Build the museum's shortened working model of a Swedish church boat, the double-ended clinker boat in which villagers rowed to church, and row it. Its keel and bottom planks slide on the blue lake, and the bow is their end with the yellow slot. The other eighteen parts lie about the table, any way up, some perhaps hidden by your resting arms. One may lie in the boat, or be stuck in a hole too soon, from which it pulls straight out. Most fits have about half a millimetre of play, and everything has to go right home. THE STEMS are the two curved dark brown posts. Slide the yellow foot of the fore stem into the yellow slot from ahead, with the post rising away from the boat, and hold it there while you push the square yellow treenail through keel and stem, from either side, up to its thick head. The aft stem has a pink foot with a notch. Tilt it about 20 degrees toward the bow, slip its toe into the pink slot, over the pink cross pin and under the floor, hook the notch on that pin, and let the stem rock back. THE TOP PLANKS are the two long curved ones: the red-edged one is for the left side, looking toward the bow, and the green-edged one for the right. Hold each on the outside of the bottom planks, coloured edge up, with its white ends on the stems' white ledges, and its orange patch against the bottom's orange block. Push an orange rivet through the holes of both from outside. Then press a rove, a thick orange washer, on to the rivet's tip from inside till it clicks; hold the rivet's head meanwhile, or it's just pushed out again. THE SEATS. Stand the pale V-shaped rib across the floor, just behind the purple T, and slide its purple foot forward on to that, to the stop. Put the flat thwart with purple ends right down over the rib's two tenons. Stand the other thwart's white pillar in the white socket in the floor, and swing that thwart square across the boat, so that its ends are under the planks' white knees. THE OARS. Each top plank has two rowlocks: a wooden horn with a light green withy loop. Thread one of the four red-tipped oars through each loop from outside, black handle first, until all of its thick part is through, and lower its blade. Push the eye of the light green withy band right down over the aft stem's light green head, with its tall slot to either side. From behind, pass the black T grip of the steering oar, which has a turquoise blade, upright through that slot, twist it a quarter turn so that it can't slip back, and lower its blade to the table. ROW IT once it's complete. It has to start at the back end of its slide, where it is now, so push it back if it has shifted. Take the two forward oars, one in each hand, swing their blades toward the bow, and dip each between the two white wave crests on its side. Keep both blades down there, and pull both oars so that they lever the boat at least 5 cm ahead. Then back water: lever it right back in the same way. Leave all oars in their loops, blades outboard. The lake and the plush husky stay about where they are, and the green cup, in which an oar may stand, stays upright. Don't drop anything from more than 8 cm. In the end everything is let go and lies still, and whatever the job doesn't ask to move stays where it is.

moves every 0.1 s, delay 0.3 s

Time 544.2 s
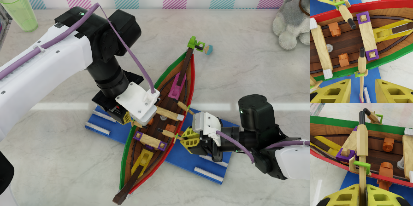C563 R515660306408538512512500599005 L488642314527595482438502422026

R501503498
R501503498
R501503498
R501502498
R501502498
R501502498
R501502498
R500501499499500499495
R500500500500500500495
R500500501500500500515
R500499501500500500515
R499499501500500500512
R497493505504500502500
R496491507505500502500
R496490508506500503500
R495490508506500503500
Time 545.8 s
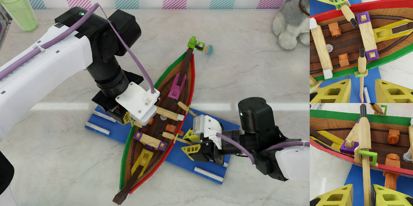C563 R516663304409541510513504599019 L488642314527595482438502422026

R495490508506500503500
R496491507505500502500
R497493506504500501500
R497494504
R497495504
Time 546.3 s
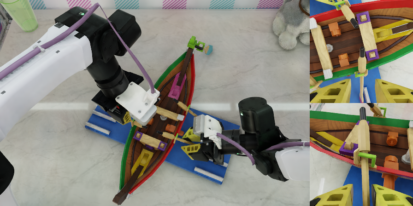C563 R516662305409540511512502599019 L488642314527595482438502422026

R498495504
R499497504
R500498502
hold
hold
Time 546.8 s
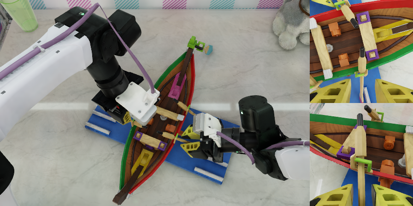C563 R515661306409539512513500599019 L488642314527595482438502422026

hold
R502502499499500497500 L502503499497501497500
R505506498499501494500 L505507498495502493500
R506507497499501493500 L506511498493503492500
R507507495499501492500 L504515499492503492500
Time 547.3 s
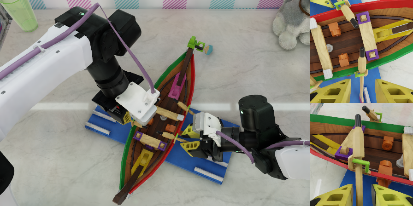C563 R515661306409539512513500599019 L488642314527595482438502422026

R506507494499500492500 L503519498492502494500
R506507494499500492500 L503520498494502496500
R505507494499500492500 L504518496496502498500
R505507493498499493500 L505515496
R504506493498499494500 L504514495
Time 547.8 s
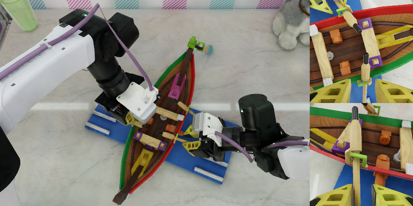C563 R517662307412545515515497599019 L490645314534591474437501423026

R503505493498499495500 L503512495
R502503494499499496500 L502512494
R501501494499499496500 L502512492
R501499495500499497500 L502512490497501501500
R501499495 L503509490497501501500
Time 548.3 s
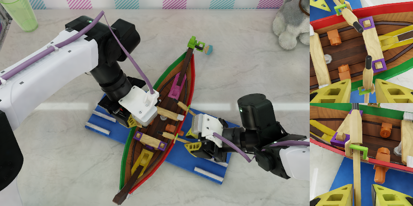C563 R518663306415550515515496599019 L490649314535590473436502423026

R501501495 L503506493
R500502495 L501505494
R500502495 L500505494
R500501496 L500505494
R500500497 L500505494
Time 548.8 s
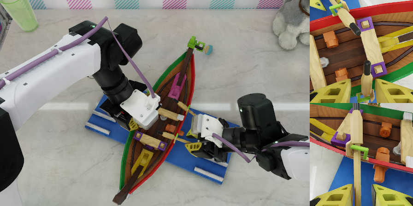C563 R519663306416552516516495599019 L491651313535590472436501423026

L501505495
L501503496
L501502498
hold
hold
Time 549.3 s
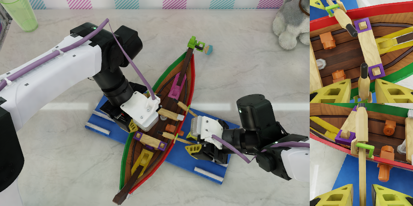C563 R519663305416553515515496599019 L491652312534589471435500424026

hold
R500500500500500500480 L500500500500500500474
R500500500500500500480 L500500500500500500474
R500500500500500500494 L500500500500500500490
R500500500500500500495 L499500500500500500490
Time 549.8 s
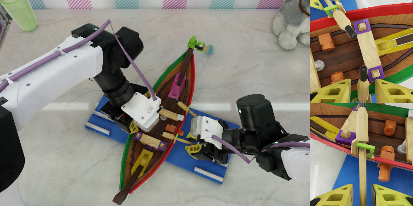C563 R519663305416553514514496599012 L491652312534589470436499423019

R500500500500500500495 L500500500500500500490
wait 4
R503503498497502493495 L499501501503499505490
R507506496495504486495 L499502502507497509490
R505501500496505485495 L501501502509497511490
R504499503497506485495 L504499501510497512490
R504499506498511491495 L507498504508493508490
R504500508499516496495 L509496508505489503490
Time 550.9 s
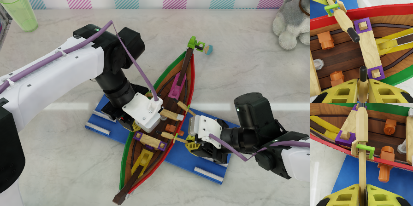C563 R518662305420558515515496599005 L491653312531591472437498422011

R506502508498519498495 L509495512503485500490
R508504509498521499495 L510495514503484498490
R508504511499522500495 L511495517504484498490
R508503512501523501495 L511495519505483497490
R510503514501525501495 L511494521505483497490
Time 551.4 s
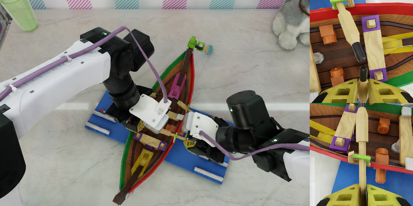C563 R518660305427565521524495597005 L492653312525594478447494416011

R511503516502526500495 L512494523506483497490
R511503517502528500495 L513494525507482496490
R512503518502529500495 L513494527508481496490
R513503518502529500495 L513494528509481496490
R513503517502529501495 L512494528509481496490
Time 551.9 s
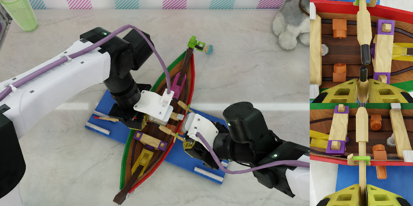C563 R518661305432565533541497591005 L493654314526595481465490407011

R513503515503525501495 L511494525509485496490
R511503513503521501495 L510494522509488496490
R509503509502517501495 L509494519509491496490
R507503507502515501495 L509494518509492496490
R507503507502512501495 L509494517508495496490
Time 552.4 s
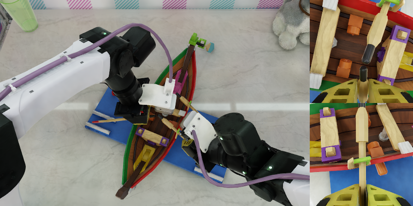C563 R518661306441566547560497580005 L494654318528595487486491401011

R508503507502510501495 L509494516509497496490
R508503508502508501495 L509494516509498496490
R508503508502508501495 L509494516509499496490
R508503508502507501495 L509494516509500496490
R508503508502507501495 L509493515509500496490
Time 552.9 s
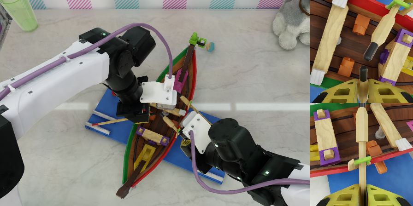C563 R518661306445566552566496575005 L494654319528595489494490401011

R507503506502506500495 L508494515509500496490
R506502505502505500495 L508494514509500496490
R505502504501504499495 L508494513508501496490
R504502503 L507494512508501496490
R503502502 L506494511507501496490
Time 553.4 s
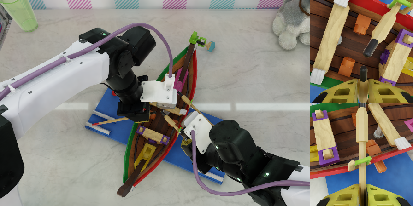C563 R519661307446565554569496573005 L495654320528595490495492400011

R502502502 L506494510507501496490
R502502501 L506494509506501497490
R501502501 L506494509506501497490
R501502500 L505494508506501497490
R501502500 L505494508506501497490
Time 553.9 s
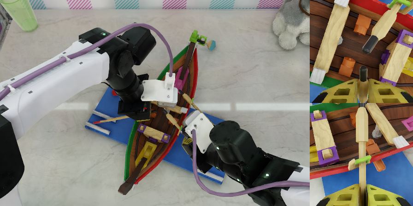C563 R520661308448564556570496571005 L495654321529595492495493400011

R501502500 L505494508506501497490
L505494507505501497490
R500502499 L505494507505501497490
R500502499 L505494507505501497490
R500502499 L504494507505501497490
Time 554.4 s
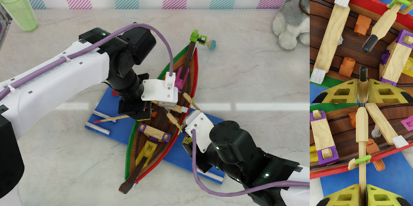C563 R520661308448564557571495570005 L496654321529595493495494400011

L504495506505501497490
L504494506505500497490
L504495506504500498490
L504494506504501498490
L504494506504501498490
L505493507504501498490
L506491508504500498490
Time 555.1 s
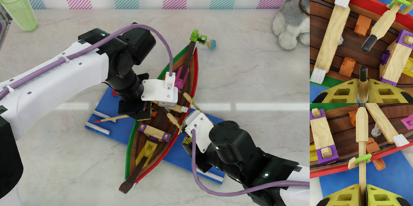C563 R520661308449564557571495570005 L496654321530595494495495400011

R499500498 L505492508504500498490
R499500498 L505491508503500498490
R499500498 L505491507503501498490
R499499498 L505492507503500498490
R499499498 L504492506503500499490
R499499499 L504492505
R499499499 L503492505
